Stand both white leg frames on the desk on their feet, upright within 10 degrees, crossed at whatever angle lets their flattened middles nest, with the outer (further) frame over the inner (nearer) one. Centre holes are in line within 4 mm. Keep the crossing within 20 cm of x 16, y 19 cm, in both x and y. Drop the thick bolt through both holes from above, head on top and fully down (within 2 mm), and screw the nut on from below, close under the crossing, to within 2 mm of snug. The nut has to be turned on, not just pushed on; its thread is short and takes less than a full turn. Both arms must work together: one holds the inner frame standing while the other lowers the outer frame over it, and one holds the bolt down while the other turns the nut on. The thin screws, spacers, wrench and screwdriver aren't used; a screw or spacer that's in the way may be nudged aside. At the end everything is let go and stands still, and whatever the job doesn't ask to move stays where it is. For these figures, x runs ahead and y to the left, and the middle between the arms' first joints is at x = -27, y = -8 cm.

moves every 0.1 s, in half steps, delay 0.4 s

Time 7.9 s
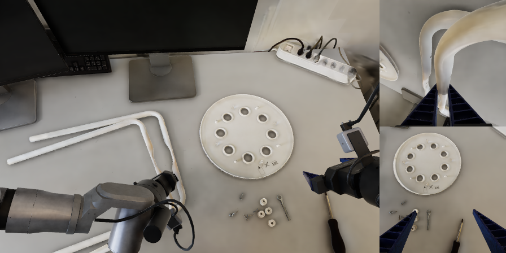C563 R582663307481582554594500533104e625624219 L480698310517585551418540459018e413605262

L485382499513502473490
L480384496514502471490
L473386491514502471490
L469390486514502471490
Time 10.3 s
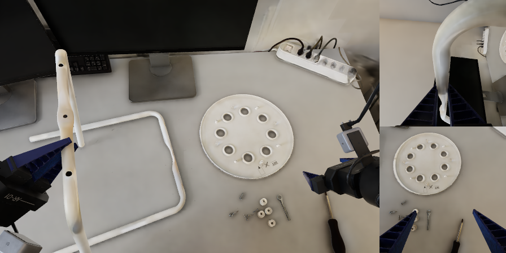C563 R582663307481582554594500533104e625624219 L457595292579486559519598499018e392565198

L502498501502502494490
hold
hold
L501496498
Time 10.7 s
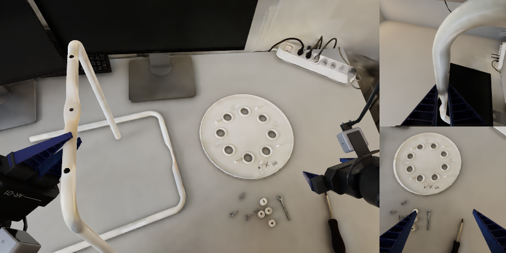C563 R582663307481582554594500533104e625624219 L459592292580472553533594500018e390568205

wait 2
R497502501e499502502
R492510504499502504500e496508507
R483520507496506507500e489516513
R474530508493510508500e486522523
R461538510492510510500e481526527
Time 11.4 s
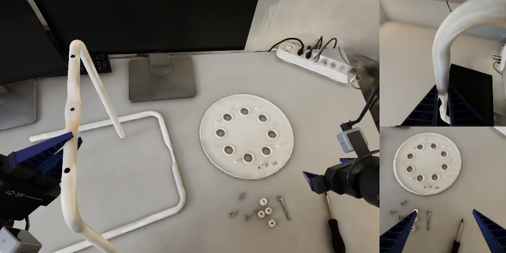C563 R582664307481582554594500533104e625625220 L459592292580471553534594500018e390568206

R448546511490510511500e474532534
R437550513488510511500e469534543
R425554511488508511500e463534549
R413558510487508508500e458534552
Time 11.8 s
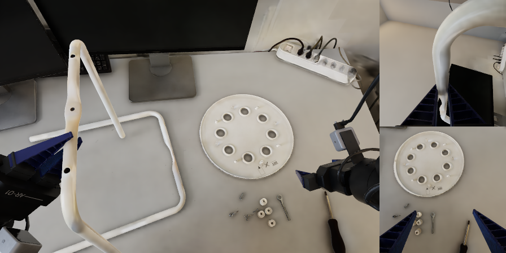C563 R577669309479583552596507527104e622629223 L459591292580471553534594500018e390568206

R403558507487506506500e450534557
R393554505489504503500e445530560
R389552500492502499500e440524563
R384546496495498496500e438520562
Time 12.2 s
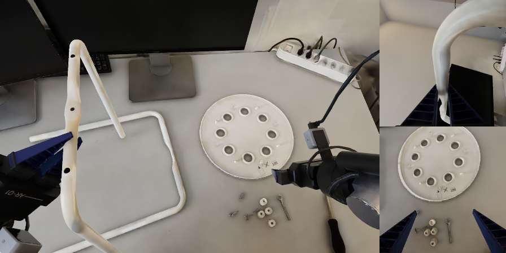C563 R563681311477585547597516518104e615635232 L459591292580471553534594500018e390568206

R385542490497498495500e434514563
R389536491501496492500e432506562
R396530490506492487500e428500561
R402522491511492487500e429496557
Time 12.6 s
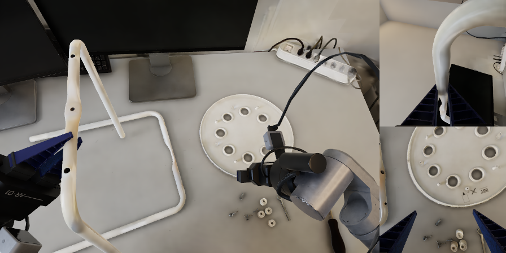C563 R540691312478588542597518514104e603641245 L459591292580471553534594500018e390568206

R411516490515490486500e429492551
R422510496519490485500e433488545
R430504496523490487500e436484540
R439498499525490489500e442482536
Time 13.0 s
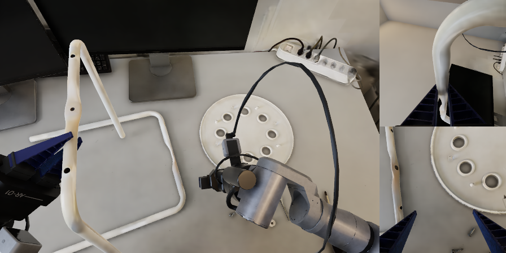C563 R518698310483588545598510517104e588641256 L459591292580471553534594500018e390568206

R447496502524490491500e448482530
R456494505524490491500e452482524
R463492505521490492500e460484519
R471492505518492495500e468486515
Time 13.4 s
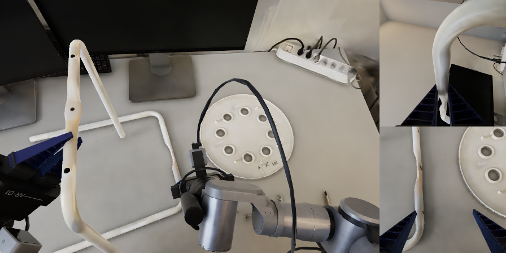C563 R503698309487580558597499523104e575639265 L459591292580471553534594500018e390568206

R480492504514494496500e478490510
R489496503508496496500e486494506
R495498503e495498503
hold
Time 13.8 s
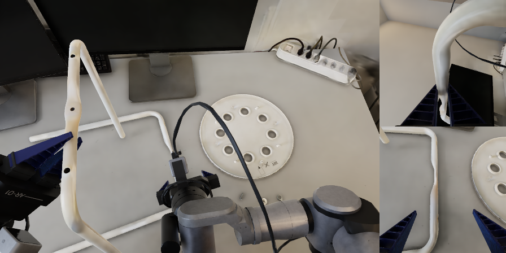C563 R495697310487571569595490528104e567636269 L459591292580471553534594500018e390568206

hold
hold
hold
R499502502500500500460
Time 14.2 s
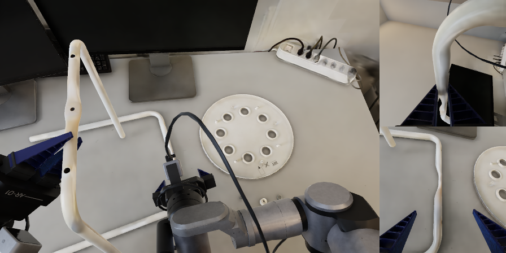C563 R494696311486569571595488530104e565635270 L459591292580471553534594500018e390568206

R497504503500500500460
R495506503502500501460
R495506503502500501463
R498508499500500500476
R498510499498500499490
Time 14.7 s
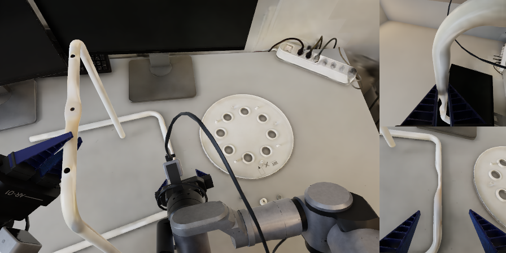C563 R494697311487569571595488530071e565635270 L459591292580471553534594500018e390568206

R498510499
R497508501
R497508501
R497508501
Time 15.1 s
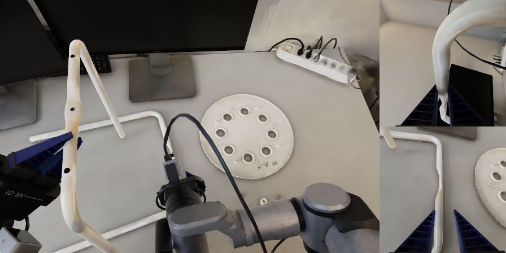C563 R493697312486568572595488530035e564635269 L459591292580471553534594500018e390568206

R497510501
R498510499
R498510499e494494504
R496508501502500501500e494494506
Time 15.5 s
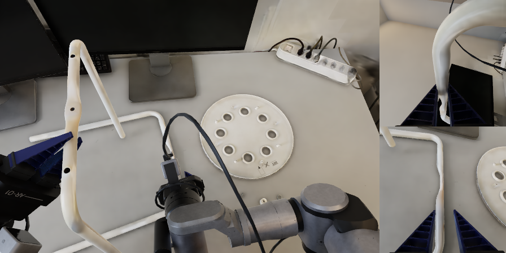C563 R492699312487569571595488530035e563635269 L459591292580471553534594500018e390568206

R495506503
R497508501
R499508504
R497508503
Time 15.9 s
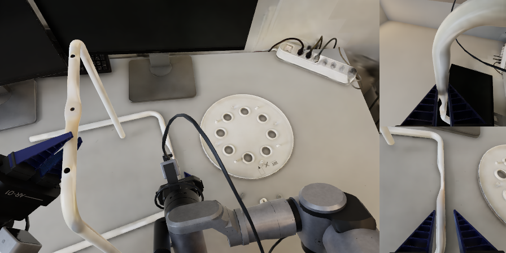C563 R492700313487568572595488529035e562635269 L459591292580471553534594500018e390568206

R497508501
R497506501
R497508501
R497508501
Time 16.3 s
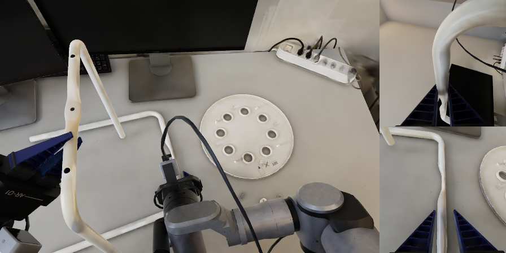C563 R491701314486568572595488530035e561635270 L459591292580471553534594500018e390568206

R499508502
R499508502
R499508504
R499510504
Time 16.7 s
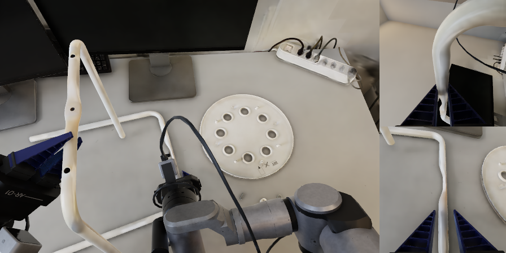C563 R490702314486568572595488530035e561635269 L459591292580471553534594500018e390568206

R499508502
R499508502
R499508502e494494504
R499508504e494492506
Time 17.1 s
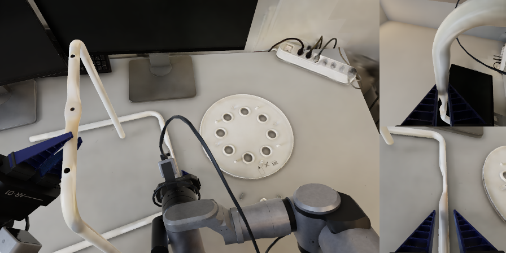C563 R490703315486568572595488530035e560635269 L459591292580471553534594500018e390568206

R498506506
R499506504
R499508504
R499508504
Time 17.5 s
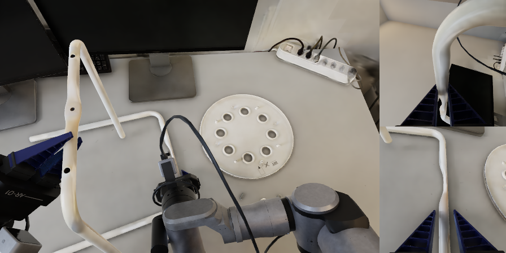C563 R490705316486568572595488530035e560635269 L459591292580471553534594500018e390568206

R499506504
R499506504
R499506504
R501506504
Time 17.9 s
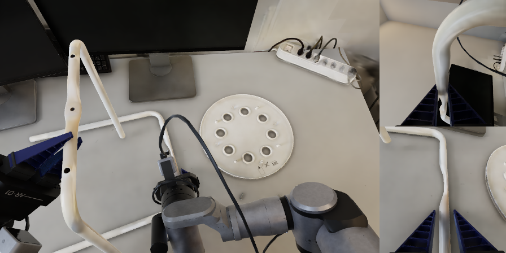C563 R489706317486568572595488530035e559634270 L459591292580471553534594500018e390568206

R499506504
R499506504
R499508502
R499510502
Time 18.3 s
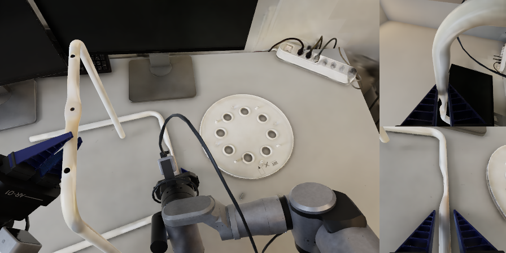C563 R489707318486568572595488529035e558635270 L459591292580471553534594500018e390568206

R500510500
R501508498
R501508496
R501510496
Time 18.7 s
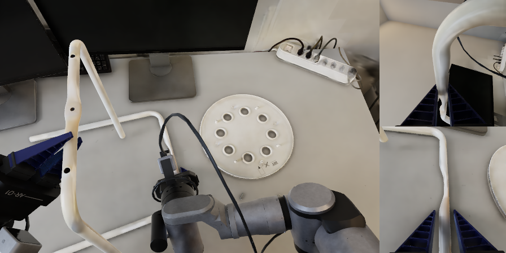C563 R489708319486568572595488530035e558635269 L459591292580471553534594500018e390568206

R501512496
R503510497
R500500500
R500500500500500500500
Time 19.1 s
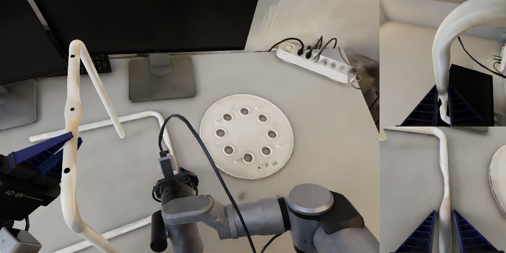C563 R489709319486568572595488530035e558635269 L459591292580471553534594500018e390568206

hold
hold
hold
hold
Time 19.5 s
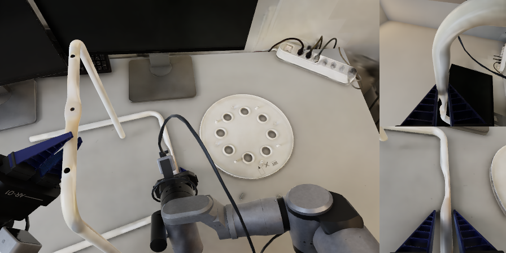C563 R488709319486567573595488530034e557635269 L459591292580471553534594500018e390568206

R501506498500500500466
R501508498500500500466
R501506498500500500480
R501504498498500499483
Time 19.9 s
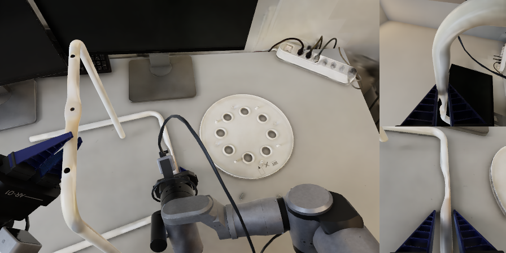C563 R488709319486567573595488530034e557635269 L459591292580471553534594500018e390568206

R505488504499498496483
R510470509500498494483
R514444521506496489490
R514428530507494485490
